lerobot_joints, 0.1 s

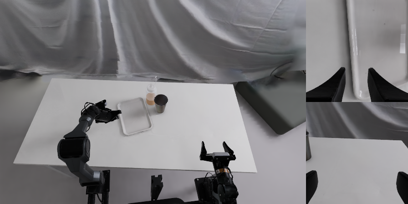R joints -8 0 -2 3 19 -4, 179 -284 198, 98 5 -21, 5 -100 1, 99. L joints 6 96 -53 -37 41 16, 351 258 95, 35 -32 -88, 22 -88 41, 28. Camera -126 15 1033, 54 2 -84, 5 -100 1
{"right_j1.pos": -7.8, "right_j2.pos": -0.2, "right_j3.pos": -1.7, "right_j4.pos": 2.9, "right_j5.pos": 19.1, "right_j6.pos": -3.8, "right_grip.pos": 100, "left_j1.pos": 5.7, "left_j2.pos": 96.0, "left_j3.pos": -52.9, "left_j4.pos": -37.1, "left_j5.pos": 40.6, "left_j6.pos": 16.0, "left_grip.pos": 29}

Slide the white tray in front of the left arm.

{"right_j1.pos": -7.8, "right_j2.pos": -0.2, "right_j3.pos": -1.7, "right_j4.pos": 2.9, "right_j5.pos": 19.1, "right_j6.pos": -3.8, "right_grip.pos": 100, "left_j1.pos": 6.3, "left_j2.pos": 101.4, "left_j3.pos": -56.5, "left_j4.pos": -39.8, "left_j5.pos": 43.0, "left_j6.pos": 17.1, "left_grip.pos": 28}
